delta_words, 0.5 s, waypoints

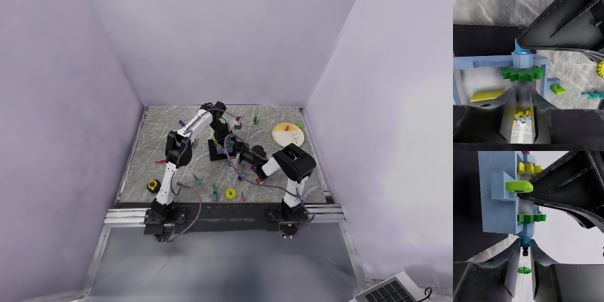R 65 839 569, -76 19 62, -4 -97 24, 15. L 2 836 571, 53 83 -14, 15 -26 -95, 20. Camera 937, 1 85 53, 100 -2 0

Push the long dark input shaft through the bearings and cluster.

R right 10 away 8 cw 3 open 16 L right 0 open 17
